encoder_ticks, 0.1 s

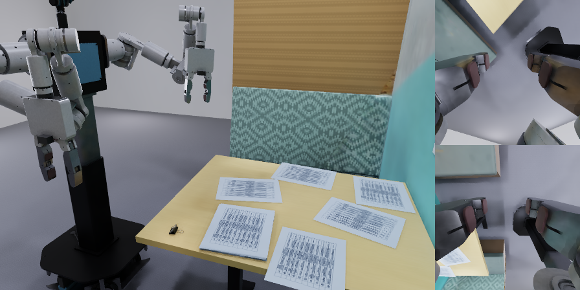R joints 154 -107 -62 -99 121 -143 -142, 357 -437 201, 1 2 -100, -100 3 0, 101. L joints -150 -74 114 -105 -69 148 -22, 448 427 307, -7 -3 -100, -66 -75 7, 102. Torso joints 314. Base. Head 0 37. Camera 1197 -1127 672, -35 87 -34, 93 37 0
3796,826,1343,919,3426,426,436,101,337,1202,3342,855,1266,3728,1795,102,314,0,0,2048,2048,2473

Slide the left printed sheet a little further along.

3796,826,1343,919,3426,426,436,101,337,1202,3342,855,1266,3728,1795,102,314,1,0,2046,2048,2473
